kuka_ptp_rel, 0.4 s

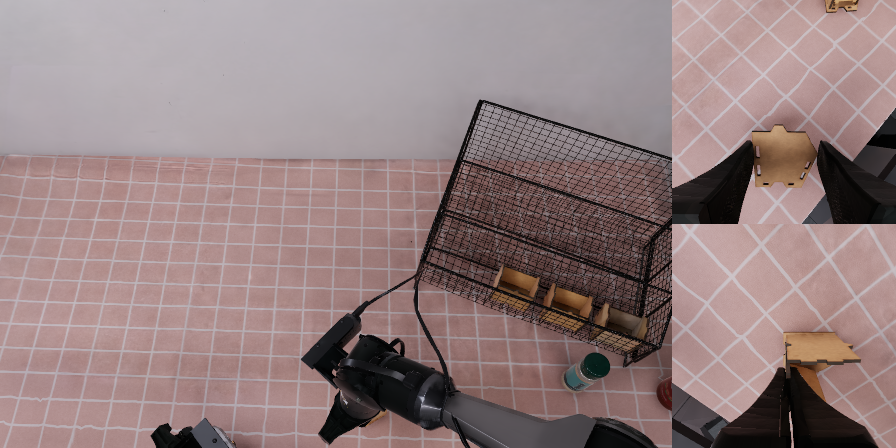R joints 54 102 -64 -1 54 8, 187 -28 64, -1 0 -100, 73 -68 0, 2. L joints -49 50 -10 -6 23 3, 119 160 64, 33 -36 -87, -74 -67 0, 51. Camera 18 8 939, 47 0 -88, 0 -100 1

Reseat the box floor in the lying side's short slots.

R: PTP_REL {A1 -0.10, A2 0.28, A3 0.57, A4 -0.08, A5 -0.96, A6 -0.09}
R: GRIP(0.0)
L: GRIP(39.5)
